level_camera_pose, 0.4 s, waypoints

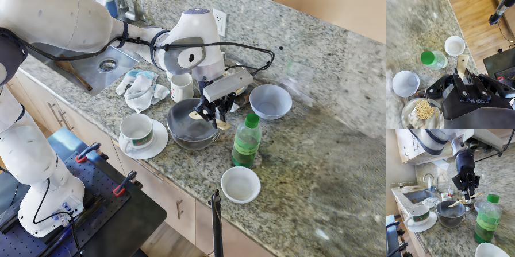R 75 768 580, 20 94 -29, -87 3 -50, 26. Camera 1181, 0 81 59, 100 1 0
R519692395520594471413503450026

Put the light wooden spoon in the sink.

R515691396516595473414500448000
